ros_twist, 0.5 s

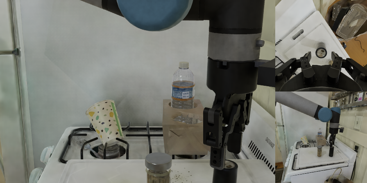R 603 -108 183, 0 0 -100, -77 -64 0, 60. Camera 347 -569 429, 22 94 -27, 97 -23 0

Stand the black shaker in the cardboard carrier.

twist: {linear: {x: 0.001, y: 0.000, z: -0.022}, angular: {x: 0.01, y: 0.01, z: 0.00}}
gripper: {position: 0.056}
